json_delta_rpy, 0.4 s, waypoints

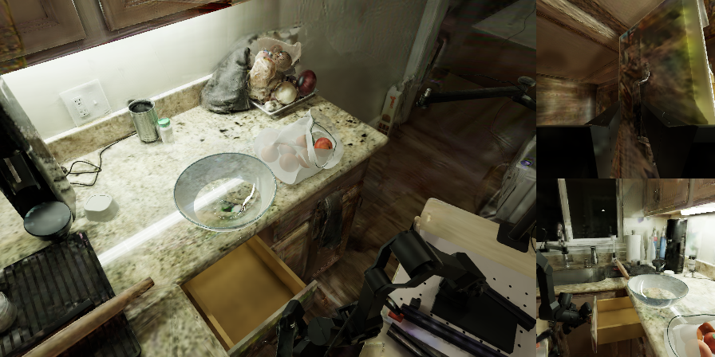R 310 297 -121, 70 32 -64, 71 -21 67, 23. Camera 169 588 825, 38 -58 -72, -83 -55 0

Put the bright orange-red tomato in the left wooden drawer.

{"arm": {"position": {"x": -28.3, "y": -16.2, "z": 37.8}, "rotation": {"roll": -0.4, "pitch": 0.5, "yaw": -0.2}}}
